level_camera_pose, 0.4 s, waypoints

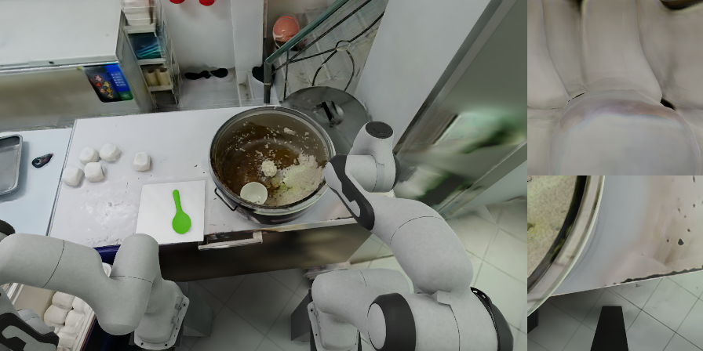R 304 901 498, 0 100 -1, 100 0 -4, 46. L -735 1274 -1, 10 99 -3, 19 1 98, 77. Camera 1478, 2 86 50, 100 -2 0
R576725374500600499600500496046 L316819250510599497519501598077

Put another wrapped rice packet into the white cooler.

L317779253510599498520500598077
